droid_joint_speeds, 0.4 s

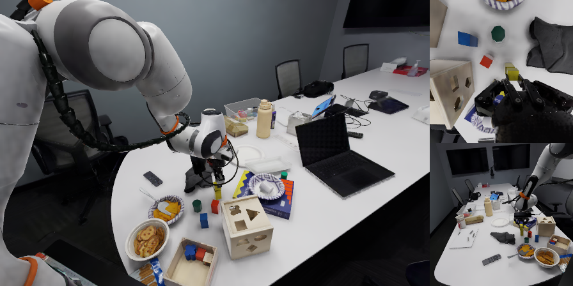R joints -21 37 6 -118 -11 156 46, 564 -137 87, 0 0 -100, 80 60 0, 30. Camera 33 -380 683, 76 35 -55, 38 -92 -7

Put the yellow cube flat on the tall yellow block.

[0.00, 0.00, 0.00, 0.00, 0.00, 0.00, -0.01, 0.47]
